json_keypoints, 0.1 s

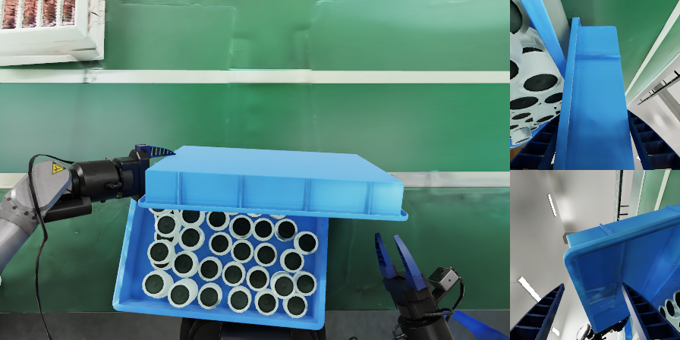R 304 -283 285, 93 34 12, 10 7 -99, 77. L 485 204 180, 29 -69 -66, 90 -5 44, 76. Camera 294 6 978, 23 -2 -97, -1 -100 2
{"right": {"points": [192.0, -323.0, 270.6, 299.2, -286.2, 333.0, 309.1, -279.3, 237.1]}, "left": {"points": [450.1, 287.2, 259.2, 527.9, 202.2, 200.8, 442.0, 206.8, 158.4]}}

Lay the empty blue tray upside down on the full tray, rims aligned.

{"right": {"points": [195.5, -390.4, 289.8, 314.6, -345.2, 328.3, 291.8, -335.6, 216.1]}, "left": {"points": [450.3, 287.2, 259.4, 509.7, 203.0, 192.0, 460.3, 205.8, 167.5]}}
